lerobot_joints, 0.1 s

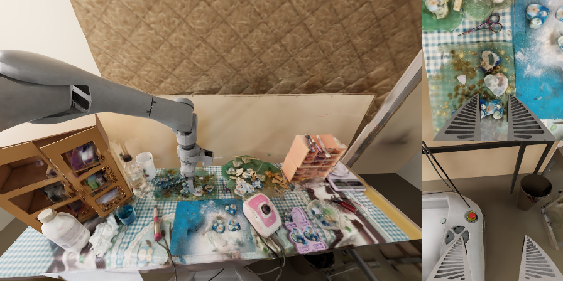R joints -127 -1 17 -112 8 -6 16, 25 -341 -198, 49 2 -87, -1 -100 -3, 119. L joints -52 31 119 -102 -51 58 -39, 486 113 48, 1 0 -100, -100 -1 -1, 53. Base. Camera 53 27 618, 81 0 -58, 0 -100 0
{"right_j1.pos": -127.5, "right_j2.pos": -1.3, "right_j3.pos": 17.0, "right_j4.pos": -112.2, "right_j5.pos": 7.6, "right_j6.pos": -6.4, "right_j7.pos": 16.1, "right_grip.pos": 99, "left_j1.pos": -51.9, "left_j2.pos": 30.5, "left_j3.pos": 119.5, "left_j4.pos": -102.0, "left_j5.pos": -51.4, "left_j6.pos": 57.5, "left_j7.pos": -38.6, "left_grip.pos": 44, "forward.pos": 0.0, "left.pos": 0.0, "turn_left.pos": 0.0}

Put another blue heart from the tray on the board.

{"right_j1.pos": -127.5, "right_j2.pos": -1.3, "right_j3.pos": 17.0, "right_j4.pos": -112.2, "right_j5.pos": 7.6, "right_j6.pos": -6.4, "right_j7.pos": 16.1, "right_grip.pos": 99, "left_j1.pos": -49.8, "left_j2.pos": 30.1, "left_j3.pos": 118.5, "left_j4.pos": -89.8, "left_j5.pos": -52.8, "left_j6.pos": 58.1, "left_j7.pos": -40.9, "left_grip.pos": 44, "forward.pos": -0.1, "left.pos": 0.2, "turn_left.pos": 0.0}
